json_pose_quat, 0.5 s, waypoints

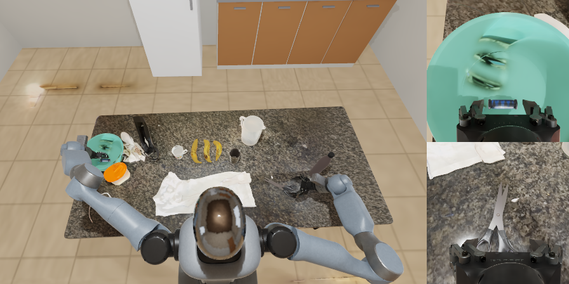R 320 -441 40, 28 46 -84, 92 -39 9, 87. L 553 681 53, 34 -1 -94, -3 -100 0, 68. Camera -91 16 1280, 51 -2 -86, -4 -100 -1
{"right": {"position": [0.320, -0.441, 0.040], "rotation": [0.117, -0.792, -0.541, -0.258], "gripper": 0.087}, "left": {"position": [0.553, 0.681, 0.053], "rotation": [0.005, 0.985, -0.015, 0.172], "gripper": 0.068}}

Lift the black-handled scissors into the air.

{"right": {"position": [0.308, -0.441, 0.041], "rotation": [0.157, -0.811, -0.504, -0.254]}, "left": {"rotation": [0.004, 0.985, -0.015, 0.172], "gripper": 0.070}}
